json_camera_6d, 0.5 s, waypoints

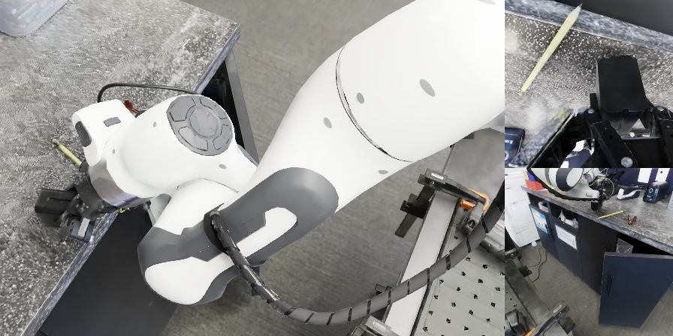R -264 56 805, -62 30 73, -14 87 -47, 39. Camera 798, 0 -48 -88
{"arm": {"position": [-0.264, 0.056, 0.805], "rotation": [0.775, 0.391, 0.497, -0.137, 0.871, -0.472], "gripper": 0.039}}

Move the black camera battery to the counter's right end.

{"arm": {"position": [-0.242, 0.044, 0.772], "rotation": [0.779, 0.393, 0.488, -0.137, 0.867, -0.480], "gripper": 0.000}}
